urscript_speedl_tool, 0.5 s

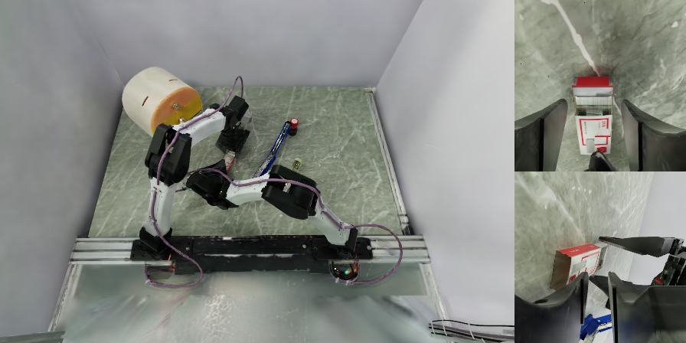R -127 894 496, -18 44 88, -9 -90 43, 21. L -93 913 563, 9 97 20, 91 0 -41, 51. Camera 936, 1 89 46, 100 -1 0

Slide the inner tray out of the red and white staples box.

speedl(in_tool([-0.003, -0.020, 0.009, 0.03, -0.02, -0.03]), a=5) # right
rq_move(192) # right
speedl(in_tool([0.019, -0.003, 0.004, 0.01, 0.00, 0.01]), a=5) # left
rq_move(100) # left
